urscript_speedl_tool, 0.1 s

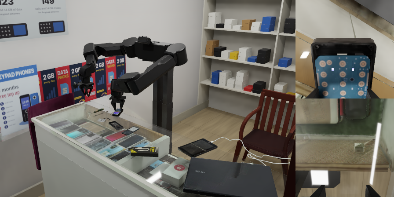R -439 671 1924, 0 100 0, -76 0 65, 35. L -206 748 1827, 0 100 -1, 98 0 -19, 39. Base. Camera 772, 0 34 94, 100 0 0

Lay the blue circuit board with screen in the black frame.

speedl(in_tool([0.000, 0.000, 0.000, 0.00, 0.00, 0.00]), a=5) # right
rq_move(164) # right
speedl(in_tool([0.004, -0.016, -0.087, -0.10, 0.04, -0.44]), a=5) # left
rq_move(92) # left
set_base([0.000, 0.000, 0.00])
